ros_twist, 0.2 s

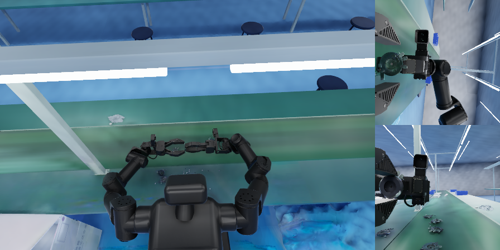R 473 -10 153, 0 100 0, -3 0 -100, 41. L 477 10 157, 1 -100 0, -100 0 9, 64. Camera -160 -26 1324, 57 0 -82, -3 -100 -3

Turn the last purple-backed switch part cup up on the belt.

right_twist: {linear: {x: 0.000, y: 0.000, z: 0.000}, angular: {x: 0.00, y: 0.00, z: 0.00}}
right_gripper: {position: 0.028}
left_twist: {linear: {x: 0.001, y: -0.003, z: 0.001}, angular: {x: 0.00, y: 0.00, z: 0.00}}
left_gripper: {position: 0.066}
